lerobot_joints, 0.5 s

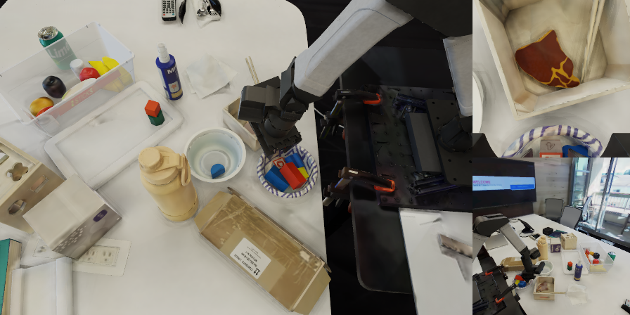R joints -3 129 62 -17 12 57, 342 -18 53, 10 -22 -97, -87 -49 3, 41. Camera 424 341 723, 3 -45 -89, -100 -7 0
{"j1.pos": -2.8, "j2.pos": 128.8, "j3.pos": 62.5, "j4.pos": -17.3, "j5.pos": 12.5, "j6.pos": 57.1, "grip.pos": 56}

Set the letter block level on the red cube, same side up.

{"j1.pos": -3.0, "j2.pos": 131.6, "j3.pos": 62.3, "j4.pos": -16.1, "j5.pos": 10.9, "j6.pos": 57.0, "grip.pos": 56}
